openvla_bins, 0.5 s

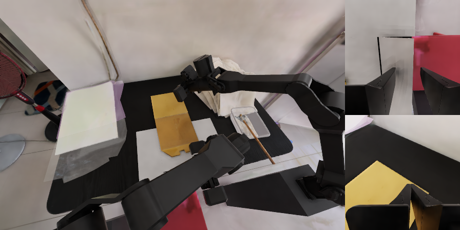R 35 -142 620, -62 -11 77, 64 -63 43, 0. L 108 217 460, 2 57 82, 21 80 -56, 31. Camera 530, 1 -56 -83

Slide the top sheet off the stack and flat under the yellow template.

131 126 121 128 128 128 0 128 130 128 128 128 128 94
